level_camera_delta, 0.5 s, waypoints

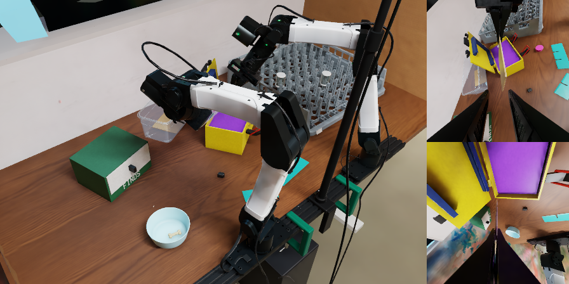R 54 644 982, -55 82 -15, 76 42 -50, 3. L -40 612 839, 25 59 76, 73 40 -56, 30. Camera 881, 0 66 75, 100 0 0

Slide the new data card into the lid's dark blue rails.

R500487503497507501497 L507525535505501499499
